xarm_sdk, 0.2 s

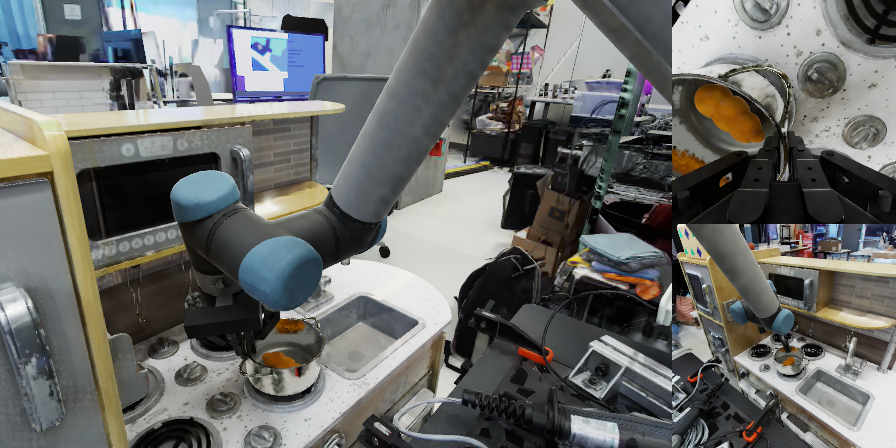R 644 82 79, 14 -25 -96, 64 76 -11, 6. Camera 186 389 499, 62 -69 -36, -73 -68 4
arm.set_servo_cartesian([644.4, 82.0, 79.1, -173.7, 15.8, 141.7])
arm.set_gripper_position(62)

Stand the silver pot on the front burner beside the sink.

arm.set_servo_cartesian([645.3, 82.6, 72.9, -173.7, 16.0, 141.7])
arm.set_gripper_position(2)
